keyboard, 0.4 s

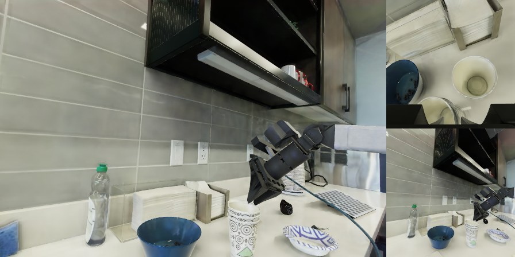R 187 159 560, -54 67 51, 83 32 46, 25. Camera 311, 0 -7 100, 100 -6 0

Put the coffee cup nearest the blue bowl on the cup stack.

> d8 r20 w5 i2 e1 j1 x1
